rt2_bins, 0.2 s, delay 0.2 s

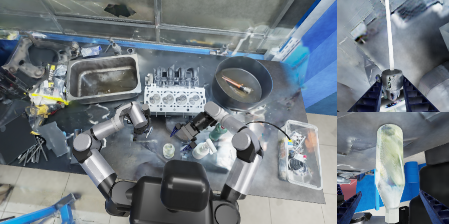R 299 -4 161, -54 62 -57, -75 -66 0, 103. L 377 199 111, 7 -1 -100, 87 -49 6, 35. Camera 62 36 1165, 39 3 -92, 10 -99 1

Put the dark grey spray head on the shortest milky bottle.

0 128 128 128 128 128 128 0 108 100 162 91 142 101 255
